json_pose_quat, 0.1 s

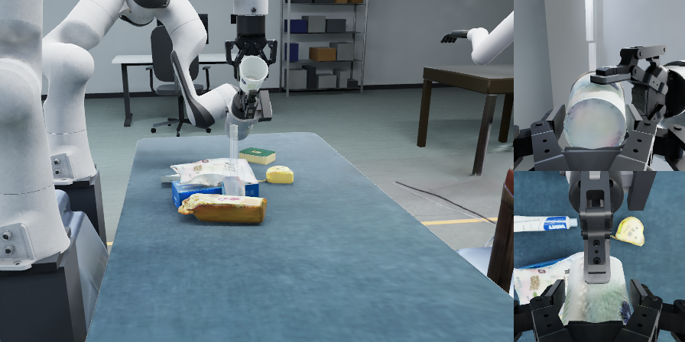R 519 57 319, 1 4 -100, 100 -1 1, 63. L 520 66 299, 0 -80 60, 0 60 80, 58. Camera 278 -1250 477, 18 93 -30, 98 -19 0
{"right": {"position": [0.519, 0.057, 0.319], "rotation": [0.010, -0.712, -0.702, -0.016], "gripper": 0.063}, "left": {"position": [0.520, 0.066, 0.299], "rotation": [0.895, 0.446, 0.000, 0.003], "gripper": 0.058}}

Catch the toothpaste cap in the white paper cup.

{"right": {"position": [0.519, 0.052, 0.323]}, "left": {"position": [0.520, 0.066, 0.300]}}
